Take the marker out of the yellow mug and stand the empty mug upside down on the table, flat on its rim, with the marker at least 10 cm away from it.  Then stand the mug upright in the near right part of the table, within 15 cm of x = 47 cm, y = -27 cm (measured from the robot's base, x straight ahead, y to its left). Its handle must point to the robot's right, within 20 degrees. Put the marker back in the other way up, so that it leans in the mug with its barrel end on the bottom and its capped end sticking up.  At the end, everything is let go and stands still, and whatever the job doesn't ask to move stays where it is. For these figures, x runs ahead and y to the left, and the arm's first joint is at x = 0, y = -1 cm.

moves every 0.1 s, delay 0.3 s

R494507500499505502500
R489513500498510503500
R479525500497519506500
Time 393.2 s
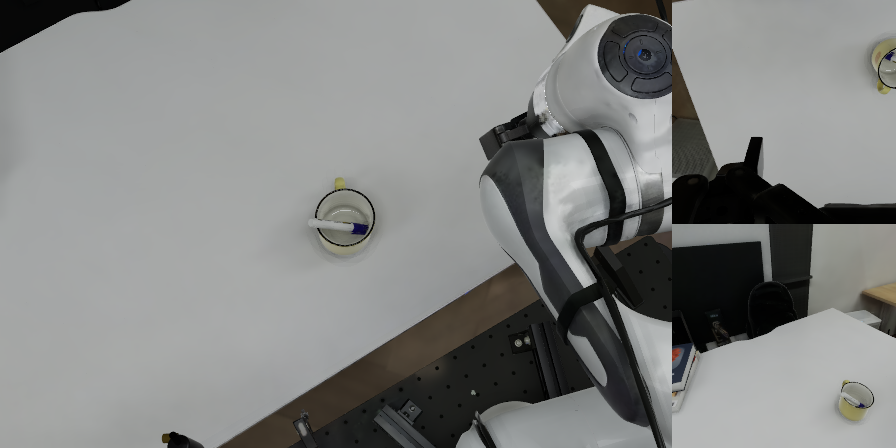C575 R558741342499598520407506464088e574652213

R470534501497525508500
R465540502496529509500
R464543502495531509500
R464544502494532509500
R464545502493532509500
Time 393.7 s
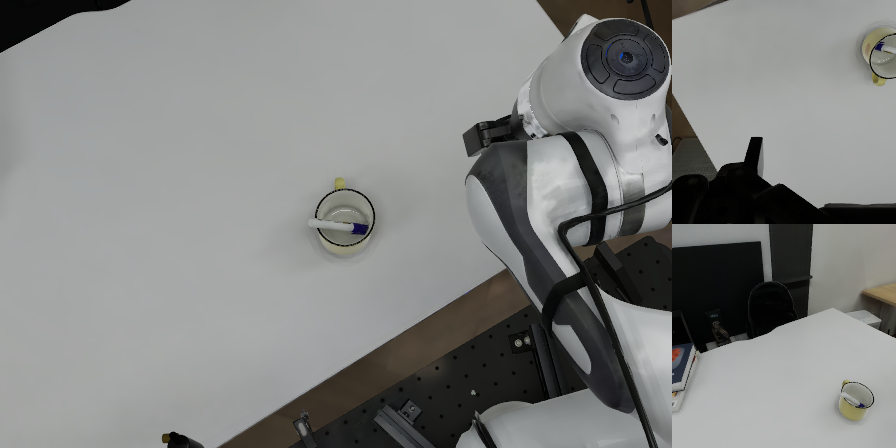C575 R553747342496598517402500481088e573650216

R464546502493532508500
R464546503493532508500
R464547503492532507500
R464548502492532507500
R464549502491533507500
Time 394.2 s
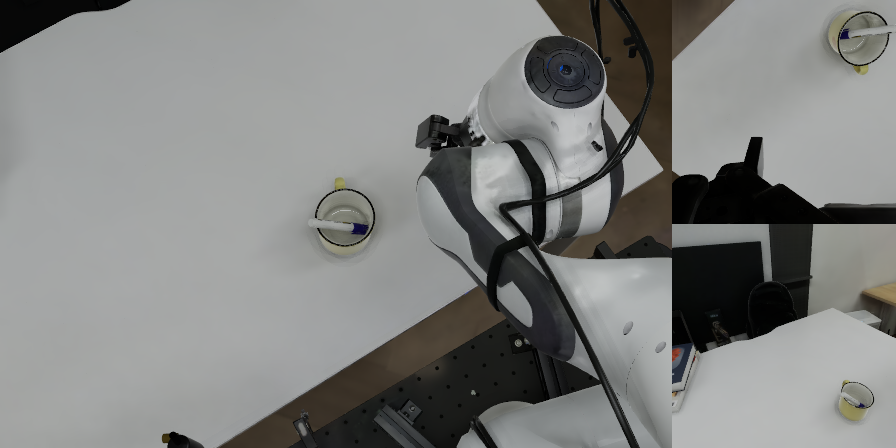C575 R540762342491599512403488520088e568644230

R464549503491533507500
R463549504491533506500
R463549506490532505500
R462550507490532505500
R462551507490532505500
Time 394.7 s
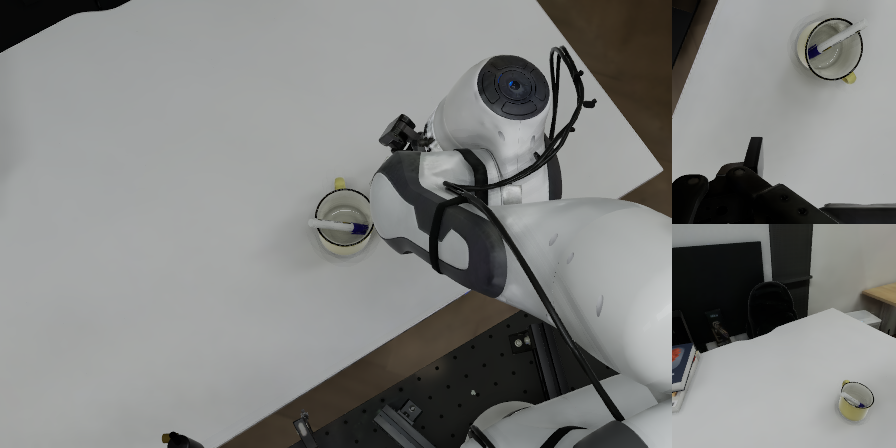C575 R528779341485599507420483558088e561640250

R463553507489532504500
R463555507489532503500
R463556508489532503500
R462556508488532503500
R467549507490527502500
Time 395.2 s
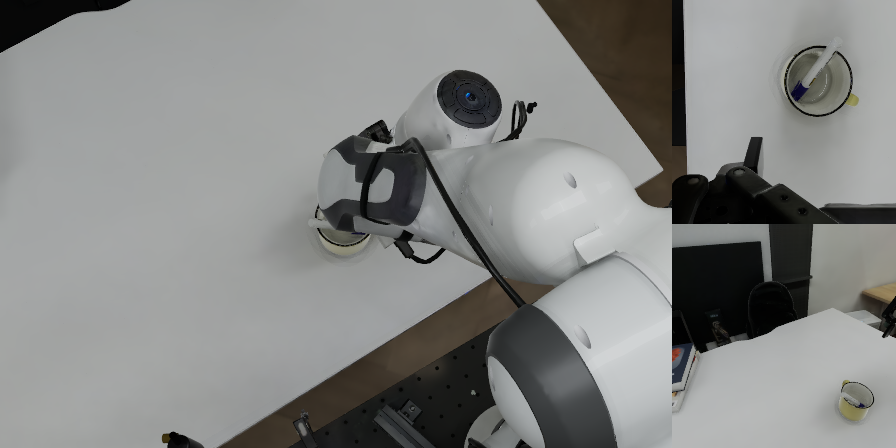C575 R515796341479598502450488586088e549643272

R473541508492523502500
R482526507495515501500
R489514506498509501500
R494505506500505500500
R496500505500504500500
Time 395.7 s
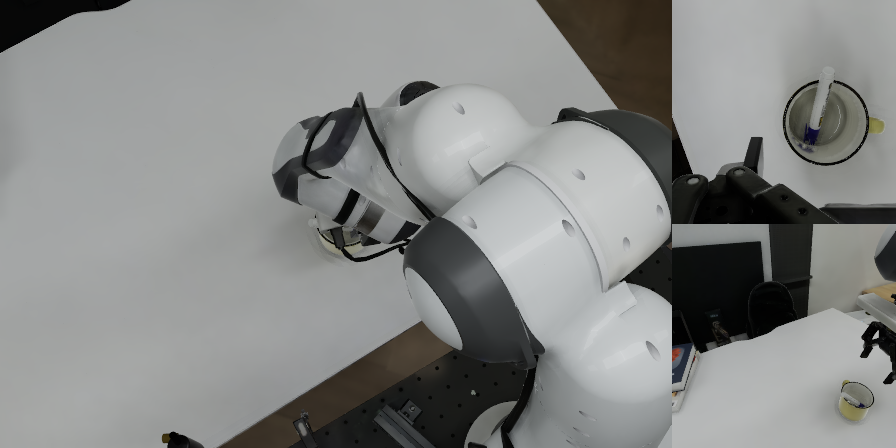C575 R505813341475597496481499598088e538652289

R496498503501503500500
R497498502
R498498501
hold
hold
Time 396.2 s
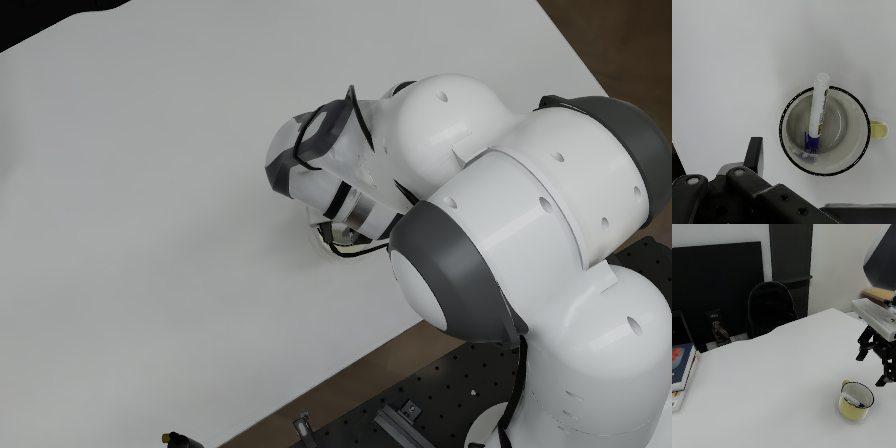C575 R503815343475597496486500599088e536655293

hold
hold
R494513500500500501460
R487527500500500501460
R483538501500499500460
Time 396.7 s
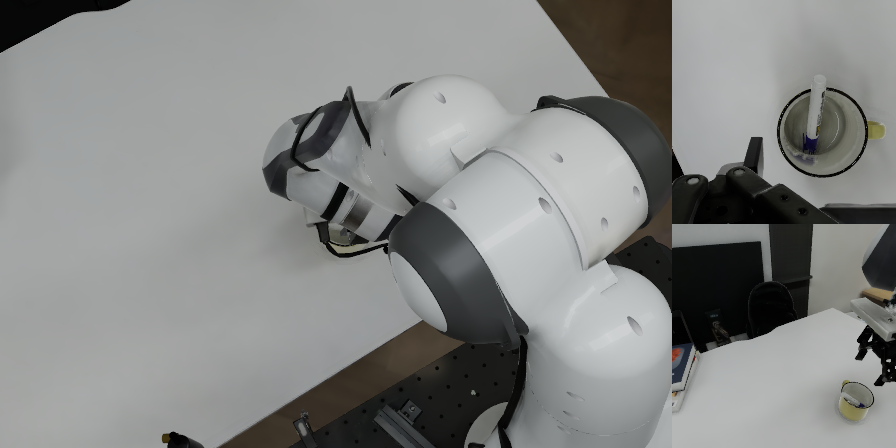C575 R502815343475597497487500599088e535655293

R484546503499498500466
R487547504499497500476
R490543505500497500486
R492535506
R494529506
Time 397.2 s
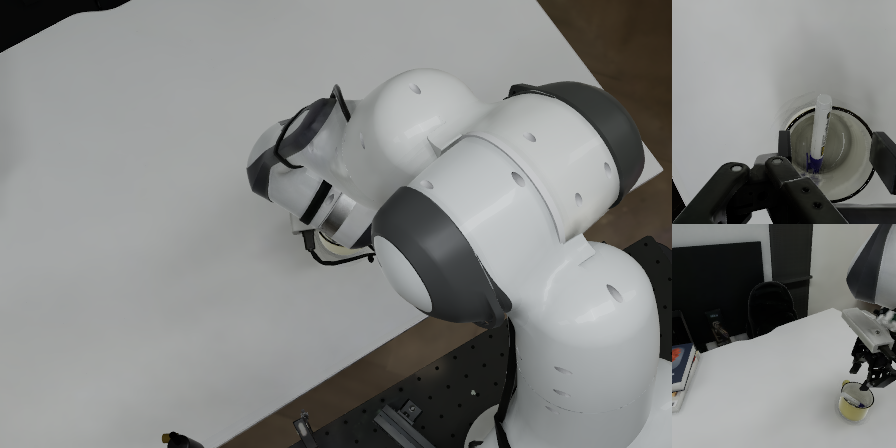C575 R497822342475597497489500599051e532660299

R495524505
R496520505
R497517504
R498516503
R499515503
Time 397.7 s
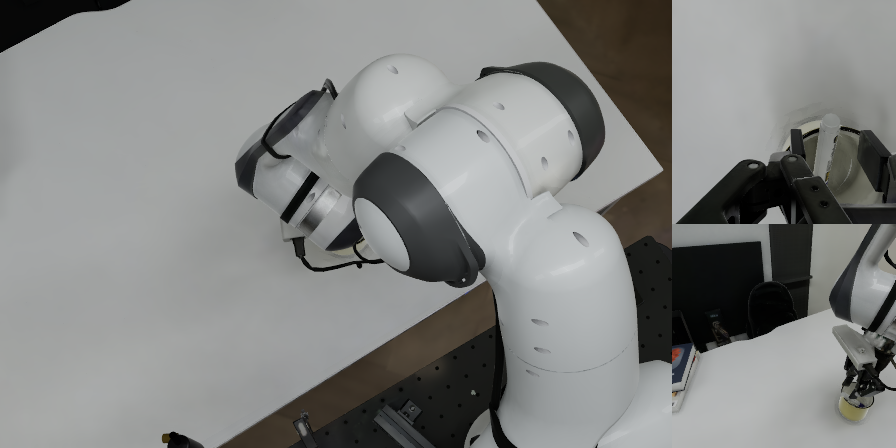C575 R494833342475597497489500599041e529670308

R499515502
R500513502
R501511502
R501508503
R502506503
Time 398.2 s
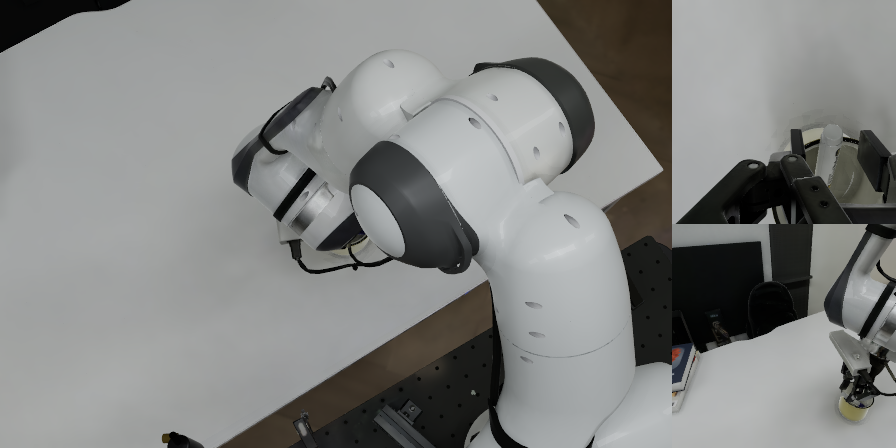C575 R493837342475597497489500599041e529673311

R502505502
R502504502
R502504501
R501503501
hold
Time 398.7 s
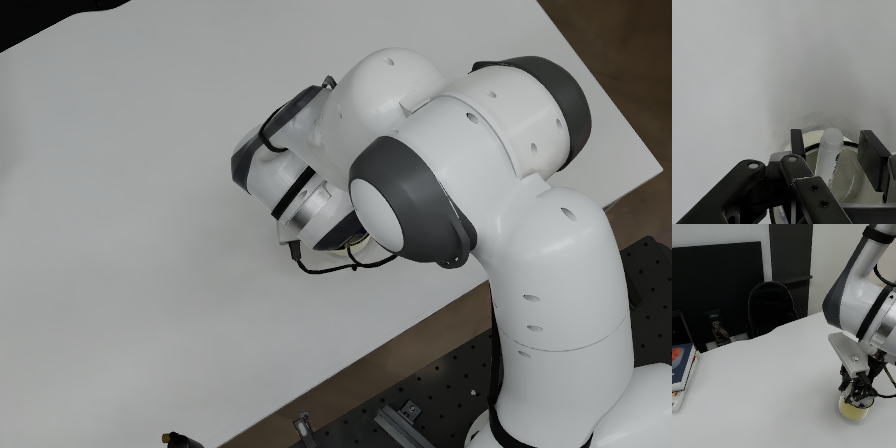C575 R493838343475597497488500599041e529675312

hold
hold
hold
hold
R501499500500501500460
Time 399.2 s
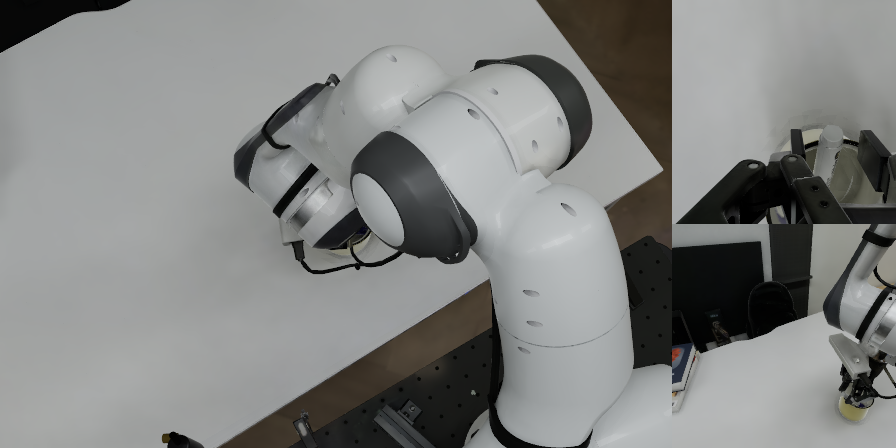C575 R493839343475597497486500599041e529676313

R501499500500501500460
R501499500500500500461
R500499500500500500472
R500499500500500500481
R500499500500500500485
R500499500500500500485
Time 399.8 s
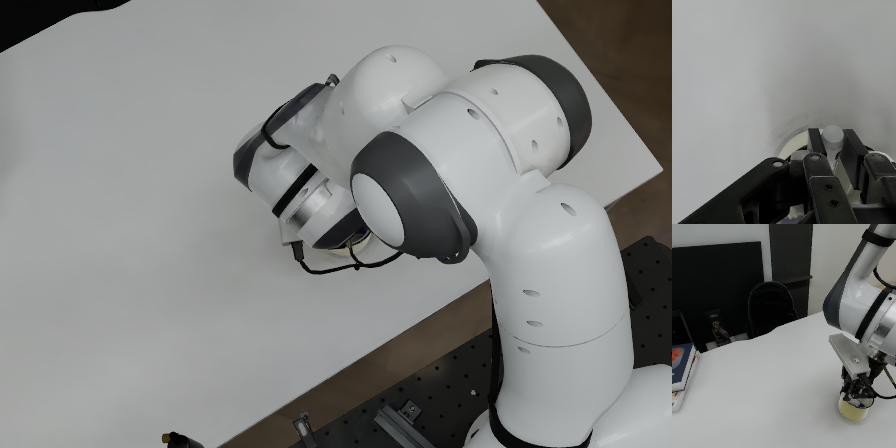C575 R493839343475597497487500599017e529676313

R500499500500500500485
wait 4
R497491499
R493484499
R489466498
R486449495
R491436499499499497490
R498429504500498495490
R509447514501497491490
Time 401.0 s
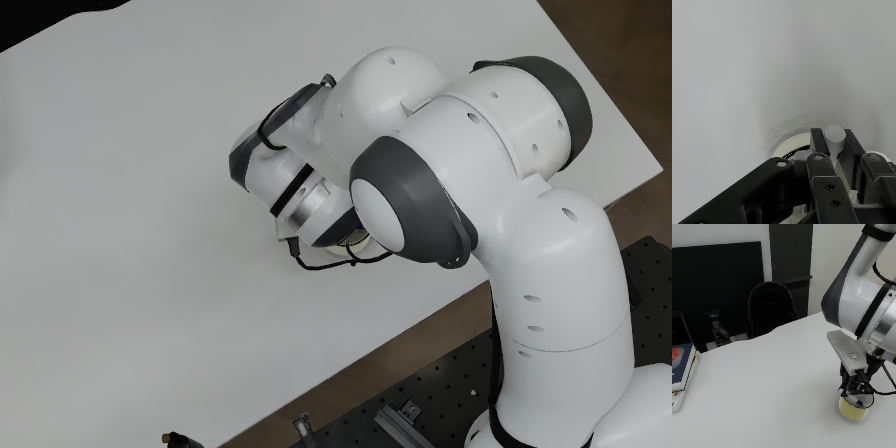C575 R491836345475597498487498599015e528673310

R518468520502496489490
R525490526502496486490
R522502518501498489490
R519510522501498488490
R516515529502497488490
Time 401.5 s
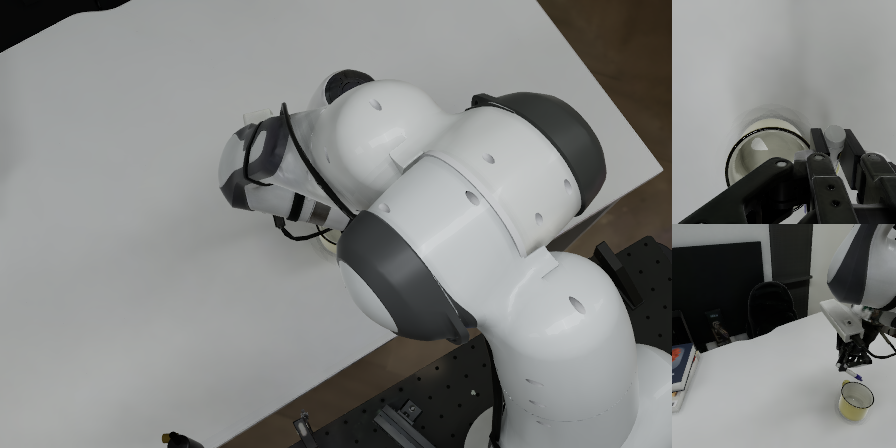C575 R490818353482598503482494598015e525661295

R517518538503495486490
R512517531502497488490
R513520532502497488490
R514522534502496487490
R516523540502495485490
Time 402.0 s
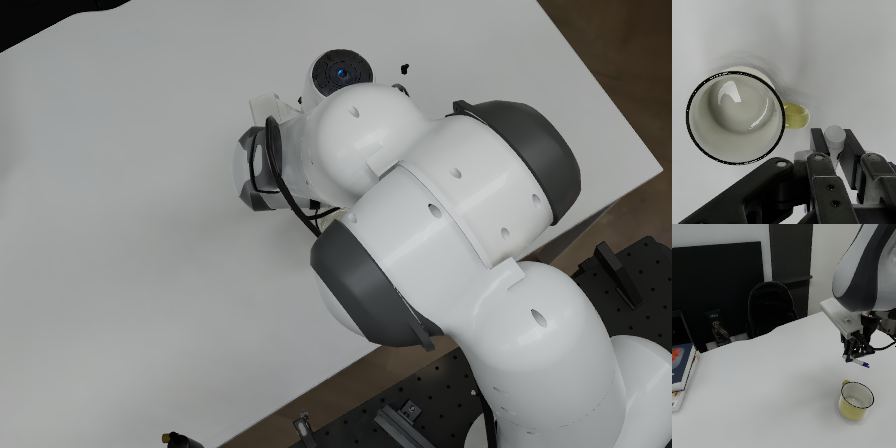C575 R498819363495600507476492597015e520664295

R513519532501497488490
R513522534502497487490
R514524535502496486490
R516526539503496485490
R512522532502497487490
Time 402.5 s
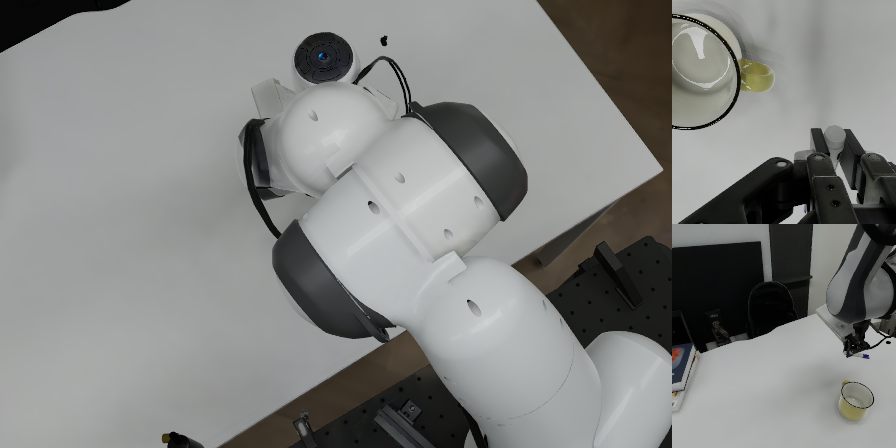C575 R504825375507599511470492595015e512673298

R513524533502497487490
R513526535502496486490
R515528539503496485490
R512522532503497487490
R512525533503497487490
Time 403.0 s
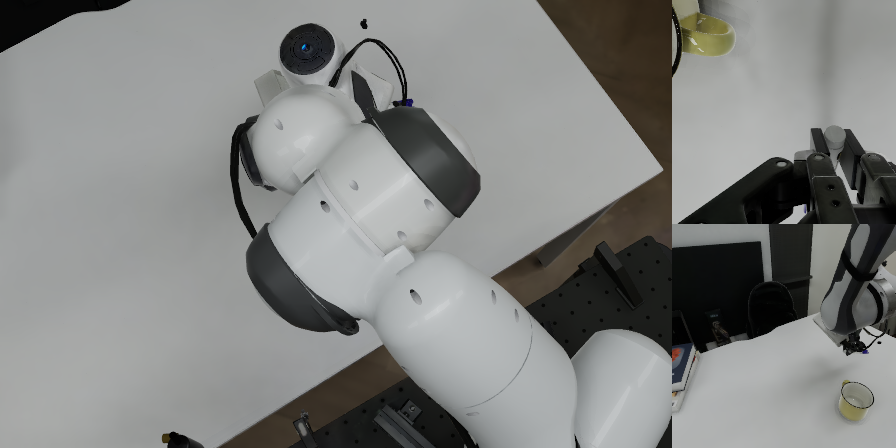C575 R508833386518597514465493593015e505685301

R513526534502496486490
R514529538503496485490
R511523531502497487490
R511525531503497488490
R510525529502497488490
